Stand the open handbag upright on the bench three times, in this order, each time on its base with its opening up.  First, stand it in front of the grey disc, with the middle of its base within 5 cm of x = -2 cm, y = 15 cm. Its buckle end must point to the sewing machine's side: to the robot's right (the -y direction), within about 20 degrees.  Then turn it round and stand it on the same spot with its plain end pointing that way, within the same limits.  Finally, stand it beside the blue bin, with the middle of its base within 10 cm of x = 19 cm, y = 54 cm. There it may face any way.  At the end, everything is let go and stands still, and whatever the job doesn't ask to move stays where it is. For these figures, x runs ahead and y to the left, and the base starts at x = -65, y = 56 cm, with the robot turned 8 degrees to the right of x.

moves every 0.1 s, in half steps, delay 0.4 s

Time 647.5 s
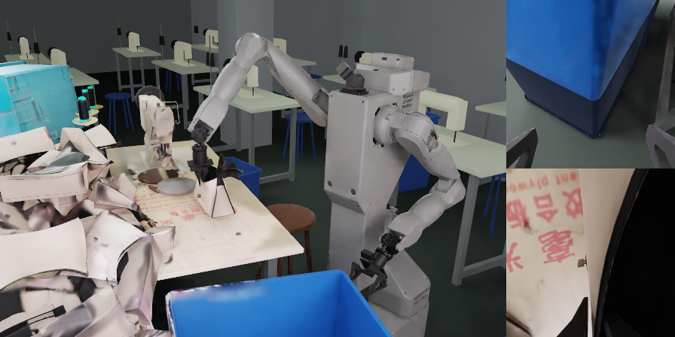C520 R446683707500600499598500522009e495552766 L598752624437554444434501575089e708696728 E454548

R494502440500502502492
R491502426500504502492
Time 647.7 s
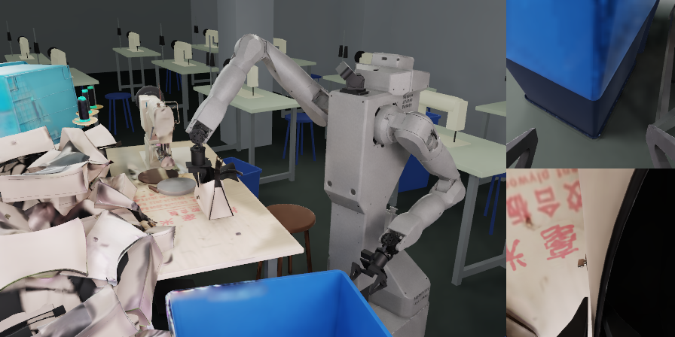C520 R445683702500600499598500519009e494553763 L598752624437554444434501575089e708696728 E454548

R500502446
R503504448502502500492
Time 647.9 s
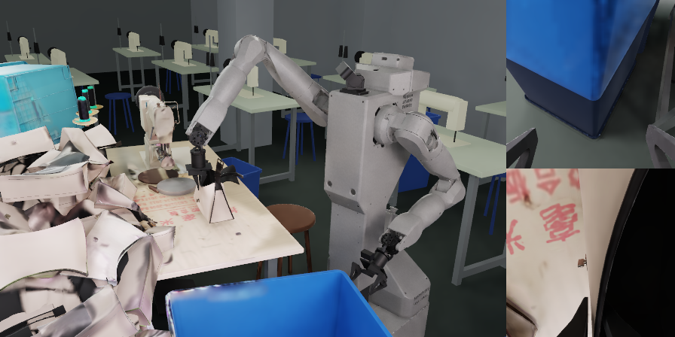C520 R446683695500600499598500520009e494554757 L598752624437554444434501575089e708696728 E454548

R498502440
R491500424500504502492
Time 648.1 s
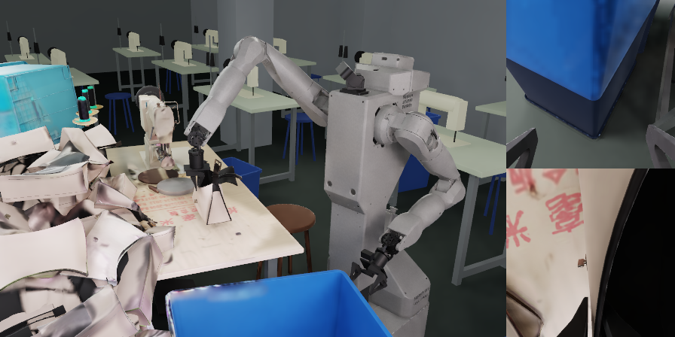C520 R444682690499600498598501518009e494555754 L598752624437554444434501575089e708696728 E454548

R500502446
R505510448
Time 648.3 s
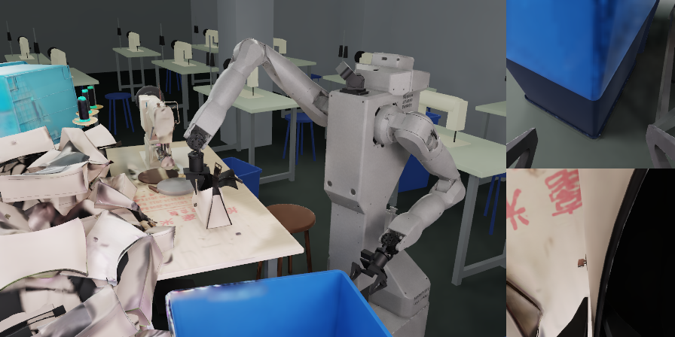C520 R446683684500600499598501518009e493557749 L598752624437554444434501575089e708696728 E454548

R498516446502502500492e504520446
R494518442e504524442
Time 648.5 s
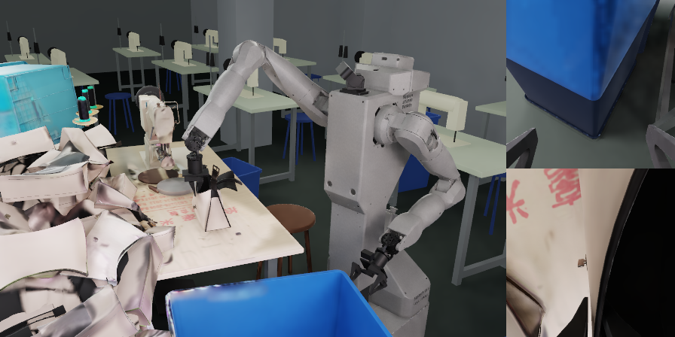C520 R444683678500600499599501515009e493558746 L598752624437554444434501575089e708696728 E454548

R502514462
R507522480
